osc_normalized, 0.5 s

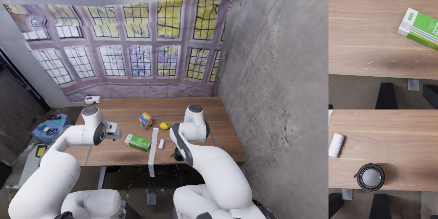R 336 -244 323, 3 -1 -100, 2 -100 2, 78. L 335 258 327, 3 2 -100, 2 -100 -2, 78. Camera -127 -64 1117, 66 -4 -75, -5 -100 1

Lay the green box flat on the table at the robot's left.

[0.000, 0.000, 0.000, 0.000, 0.000, 0.000, -1.00, 0.222, -0.188, -0.310, -0.154, 0.131, 0.464, -1.00]
